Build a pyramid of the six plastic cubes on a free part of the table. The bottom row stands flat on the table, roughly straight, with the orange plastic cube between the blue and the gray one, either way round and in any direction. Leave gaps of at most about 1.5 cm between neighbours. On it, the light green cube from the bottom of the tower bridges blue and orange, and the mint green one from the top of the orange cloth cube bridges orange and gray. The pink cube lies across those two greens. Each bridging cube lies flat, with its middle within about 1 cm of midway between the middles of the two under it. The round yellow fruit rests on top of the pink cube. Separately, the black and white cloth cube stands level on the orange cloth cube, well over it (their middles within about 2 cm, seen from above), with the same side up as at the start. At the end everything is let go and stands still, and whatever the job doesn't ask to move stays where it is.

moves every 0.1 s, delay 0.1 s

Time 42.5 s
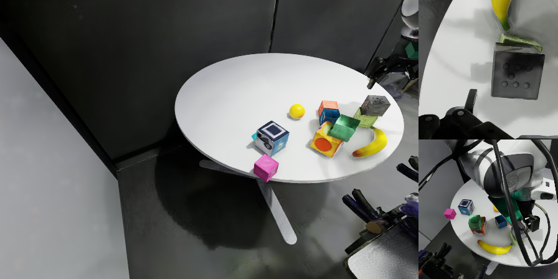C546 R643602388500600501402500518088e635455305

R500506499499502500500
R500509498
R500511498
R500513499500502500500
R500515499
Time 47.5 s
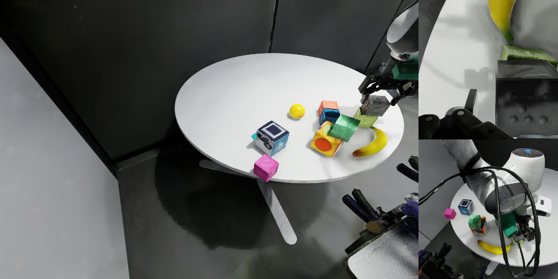C546 R643616387500600500403500524088e635463313

R500500500500500500460
R500500500500500500460
R500500500500500500460
R500500500500500500460
R500500500500500500460
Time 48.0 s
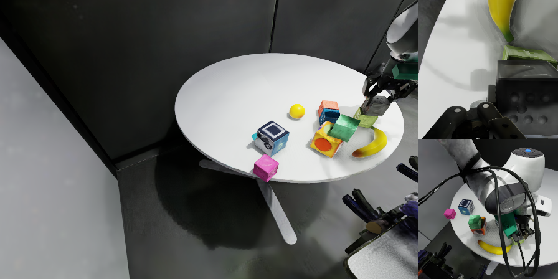C546 R643616387500600500403500524052e635463313

R500501500500500500460
R500501500500500500460
R500501500500500500460
R500501500500500500460
hold
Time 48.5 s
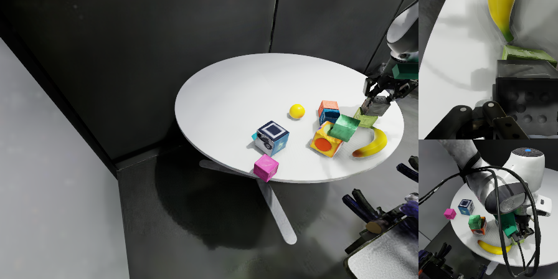C546 R643616387500600500403499524050e634462312

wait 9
R499493502
R497484504
R489474515
R482464525
R476461534500501499490
R474463539
R476468540500502497490
R484478531500502497490
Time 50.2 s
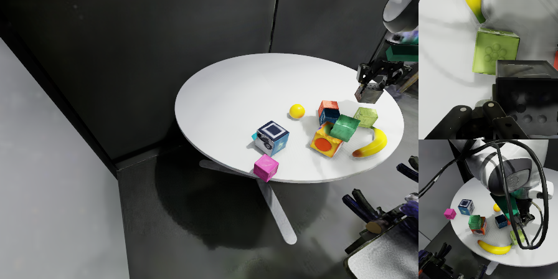C546 R634604396497600500403497524050e633460310

R486482532499502496490
R485484535499502496490
R481484541499502496490
R485489536500502496490
R484501538500502495490
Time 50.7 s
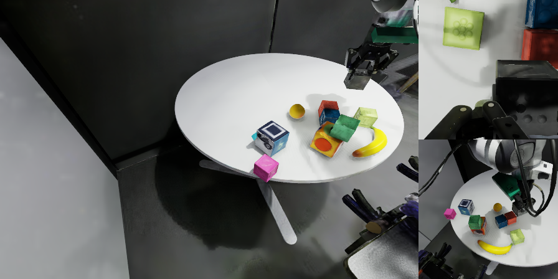C546 R625596407496600500403496525050e630462311

R483513540500502495490
R481520543500502495490
R484533538500502495490
R489543530500502496490
R493549524500502496490
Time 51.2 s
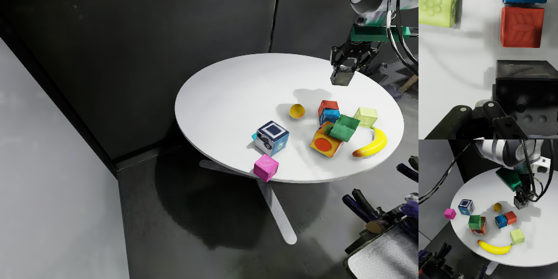C546 R619603415497600500403497525050e627470317

R496541520500502496490
R497536519501502497490
R498529518502502498490
R498525517503502498490
R498522515503502498490
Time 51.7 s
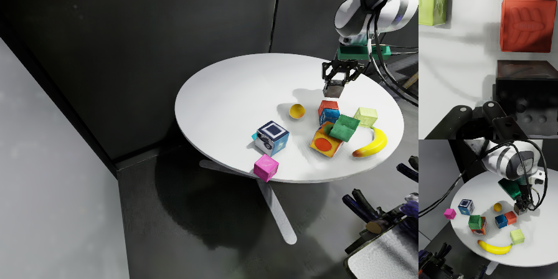C546 R619616416499600497403500525050e625479323

R498520514503502499490
R498517514503502499490
R498515514503503499490
R498513514503503499490
R498513513503502499490
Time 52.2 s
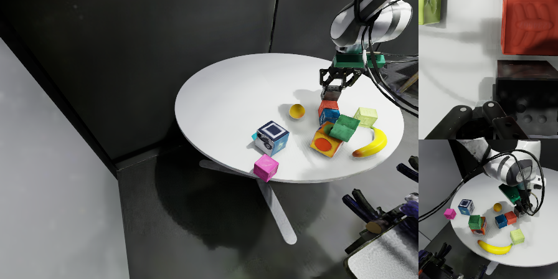C546 R619621417500600498403500526050e624483325

R497513513503502499490
R498511512502502500490
R498508512502502500490
R498505513502502500490
R498504513503502499490
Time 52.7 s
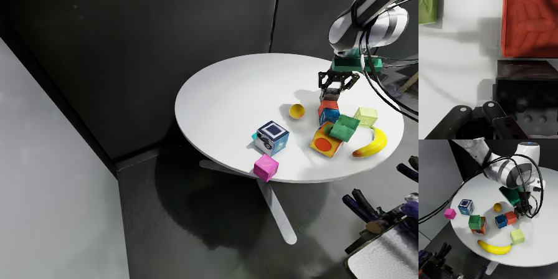C546 R619624417499600498403500526050e624485326

R497503512503502499490
R498503510
R498503506
R499502503
hold
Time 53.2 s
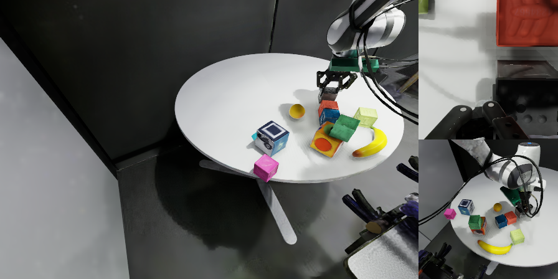C546 R618625420499600500404499528050e624487326

hold
hold
R501499499
R502499499
R503499499
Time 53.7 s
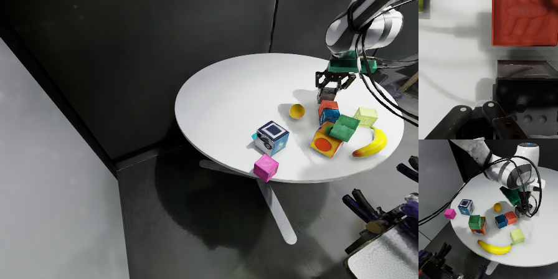C546 R618625420500600500404500528050e624487327

R503499499
R502499499
R501499499
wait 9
R500501496
R499503494
R499505491
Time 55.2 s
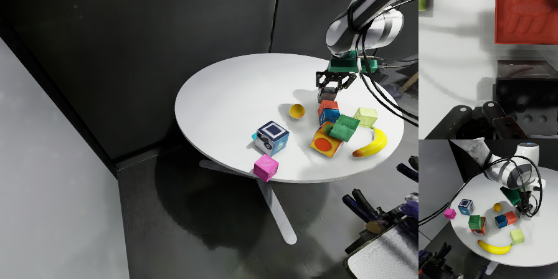C546 R618625420500600500404500527050e624487326

R498505491
R498505491
R497506492
R498505493
R498505494
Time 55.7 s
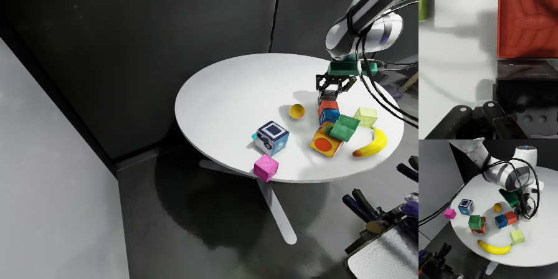C546 R618627417501600499404501527050e623487326

R498506496
R498505497
R498506498
R498505499
R497504500
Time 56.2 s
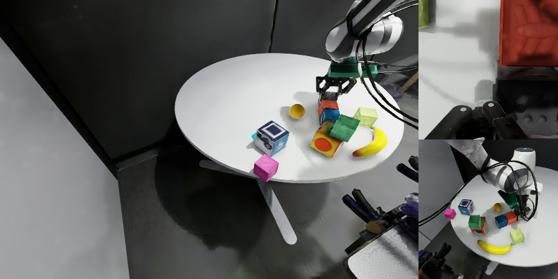C546 R618628416501600499404501527050e623487326

R497504500
R497504500
R497504500
R498503500
hold
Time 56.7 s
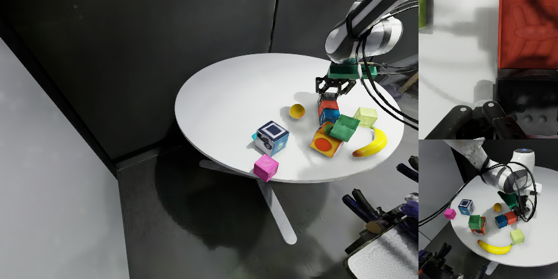C546 R618629416501600500404501527050e623488326

hold
hold
hold
R500499500499500501539
R500499500499500501539
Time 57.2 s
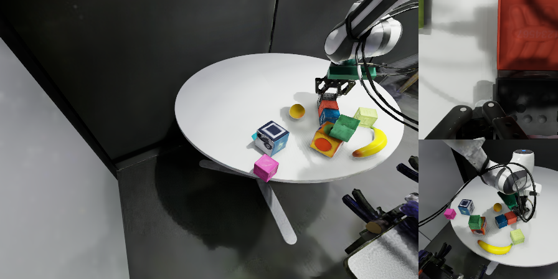C546 R618629416501600500404501527050e623488326

R500499500499500501539
R500499500499500501531
R499499500499500501522
R499499500499500501514
R499499500499500501505
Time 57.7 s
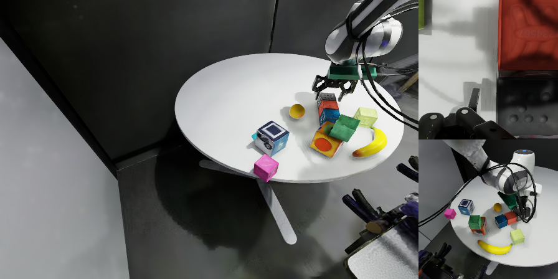C546 R618630416500600500404500528088e623488327

hold
hold
hold
hold
hold
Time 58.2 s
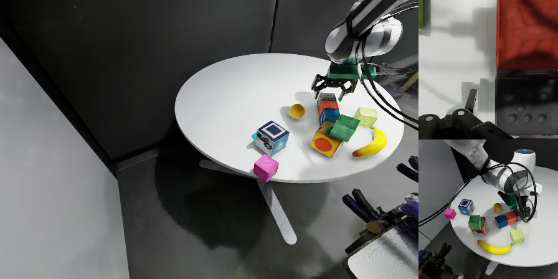C546 R618629416500600500404500528088e623488327

hold
hold
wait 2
R500493500
R500485500
R501471498
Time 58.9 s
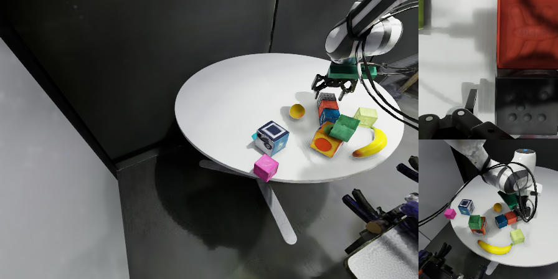C546 R618629416500600499404500527088e624486326

R503459495
R512453482500502499500
R521452467500504499500
R528465454500504498500
R531477446500505498500
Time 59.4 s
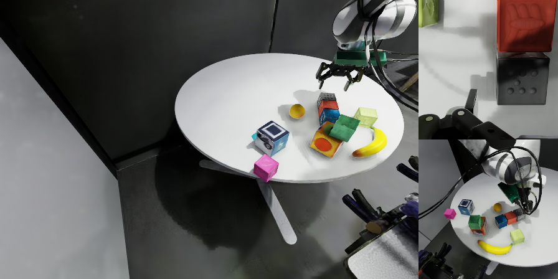C546 R621615414499600500405499530088e625478322

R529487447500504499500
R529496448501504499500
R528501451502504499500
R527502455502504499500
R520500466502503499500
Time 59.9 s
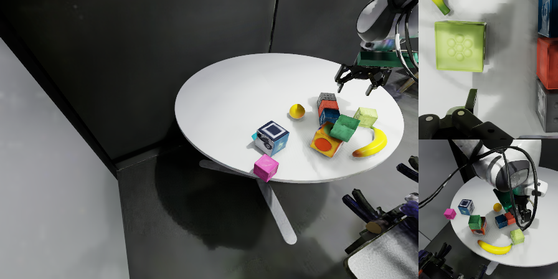C546 R630615398499600497406500535088e628468316

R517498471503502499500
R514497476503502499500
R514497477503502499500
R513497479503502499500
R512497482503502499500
